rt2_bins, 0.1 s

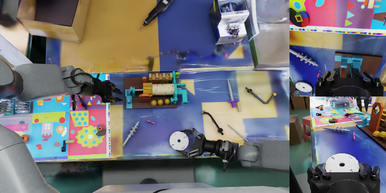R 235 -129 10, 23 84 -49, 97 -26 0, 84. L 424 117 80, -2 -54 -84, 100 7 -7, 31. Camera 136 23 1135, 26 -1 -96, -3 -100 0

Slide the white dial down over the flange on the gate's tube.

0 128 128 128 128 128 128 132 128 129 130 127 130 133 166
